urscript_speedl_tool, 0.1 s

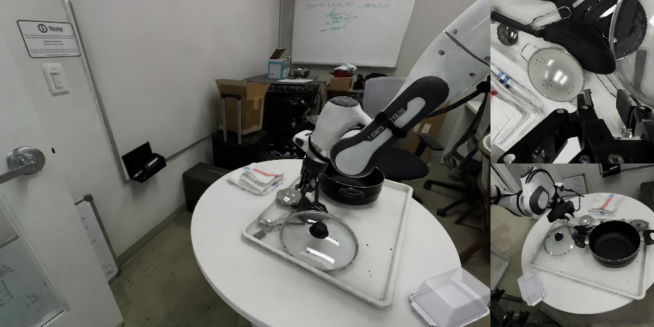R 194 464 690, -15 95 27, -6 27 -96, 30. Camera 593, 0 46 89, 100 1 0

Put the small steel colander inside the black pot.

speedl(in_tool([0.000, 0.001, 0.054, 0.02, -0.02, 0.00]), a=5)
rq_move(169)
